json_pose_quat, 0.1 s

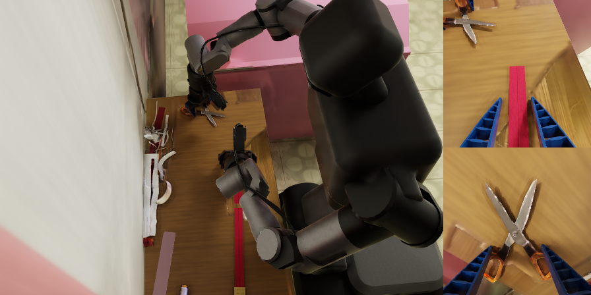R 341 -415 12, 0 0 -100, 72 69 0, 76. L 228 -210 11, -6 -71 -70, -100 8 0, 43. Camera 340 468 1214, -4 -51 -86, -100 8 0
{"right": {"position": [0.341, -0.415, 0.012], "rotation": [0.002, 0.394, 0.919, -0.001], "gripper": 0.076}, "left": {"position": [0.228, -0.210, 0.011], "rotation": [0.285, 0.625, -0.678, 0.263], "gripper": 0.043}}

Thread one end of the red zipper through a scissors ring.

{"right": {"position": [0.340, -0.415, 0.010], "rotation": [0.002, 0.391, 0.920, -0.001], "gripper": 0.036}, "left": {"position": [0.227, -0.207, 0.007], "rotation": [0.282, 0.627, -0.679, 0.259], "gripper": 0.042}}
